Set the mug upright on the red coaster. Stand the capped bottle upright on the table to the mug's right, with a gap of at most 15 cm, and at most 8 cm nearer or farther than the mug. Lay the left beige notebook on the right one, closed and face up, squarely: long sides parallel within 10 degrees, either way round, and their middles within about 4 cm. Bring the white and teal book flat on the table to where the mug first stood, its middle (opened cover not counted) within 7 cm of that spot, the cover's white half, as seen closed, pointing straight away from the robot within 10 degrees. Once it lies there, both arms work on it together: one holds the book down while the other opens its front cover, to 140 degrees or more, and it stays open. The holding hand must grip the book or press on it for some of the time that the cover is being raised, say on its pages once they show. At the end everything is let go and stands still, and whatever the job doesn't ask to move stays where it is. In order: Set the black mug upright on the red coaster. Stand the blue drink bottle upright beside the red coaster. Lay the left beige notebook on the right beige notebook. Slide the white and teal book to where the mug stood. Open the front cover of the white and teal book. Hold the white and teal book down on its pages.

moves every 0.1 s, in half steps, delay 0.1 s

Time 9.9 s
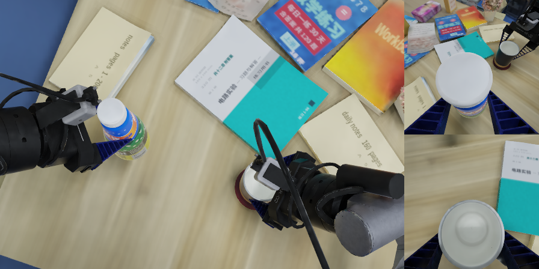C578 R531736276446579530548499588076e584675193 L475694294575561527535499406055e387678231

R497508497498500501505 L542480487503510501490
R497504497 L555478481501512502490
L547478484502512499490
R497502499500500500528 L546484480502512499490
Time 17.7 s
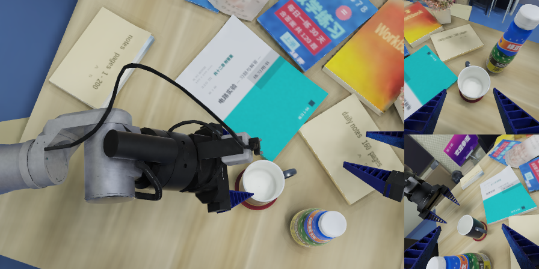C578 R565696284418541539557558559103e595660201 L525715278575566503510493401078e410675266

L457522547496472506491
L461522541496476506495
L463522540496476506490
L456526549496472506490
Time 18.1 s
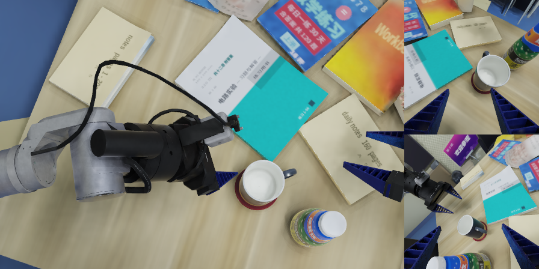C578 R565696284418541539557558559103e595660201 L517719287571569514528490405067e406676262

L459524542496476506495
L459522542496474506490
L455524547496472506490
L461522539496476506494
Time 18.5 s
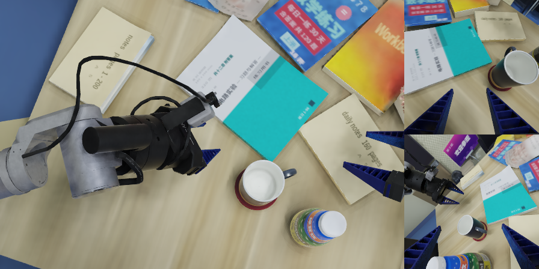C578 R565696284418541539557558559103e595660201 L508724296564572525546489412054e403677259

L459522542496476506489
L457524547496472506490
L459522542496474506495
L463522538496476506489
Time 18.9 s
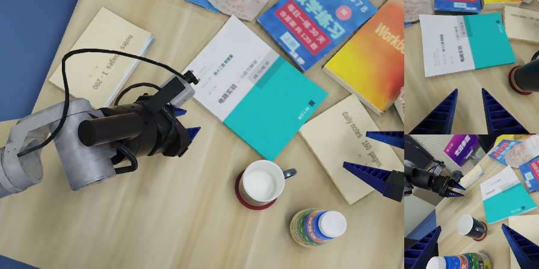C578 R565696284418541539557558559103e595660201 L500728305556576534562488423041e402678257

L454524545496472506489
L459522540496474506494e509512489
L459522540496474506489e514512491
L456524545493472505489
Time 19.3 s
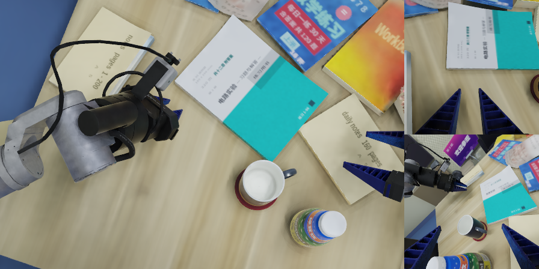C578 R565696284418541539557558559103e595660201 L491732314546579541576489436029e404680255

L459522540496476506494
L461520541496476506489
L461520541495474504490
L461518541498476505494
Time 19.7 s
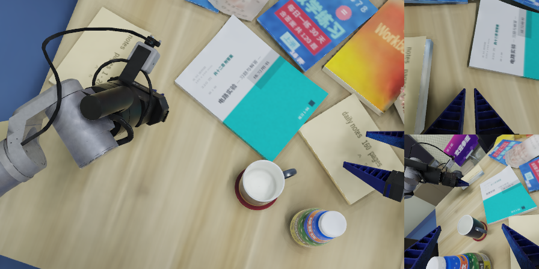C578 R565696284418541539557558559103e595660201 L483737322535582545587490452014e406681255

L478510522497486503500
L483508519497490503489
L482510521499488503490
L481510519499488503500
